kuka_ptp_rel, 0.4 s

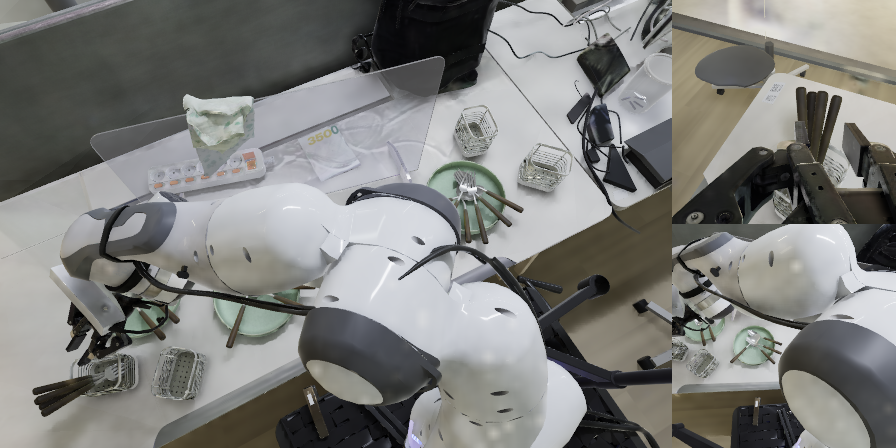R joints 11 29 31 -111 70 133 50, 415 546 249, -30 82 -48, 93 36 2, 33. Camera 138 173 1039, 34 -17 -92, -45 -89 0

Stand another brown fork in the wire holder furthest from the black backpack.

PTP_REL {A1 -0.62, A2 -4.90, A3 -3.20, A4 -5.00, A5 -6.96, A6 -1.09, A7 1.50}
GRIP(46.4)
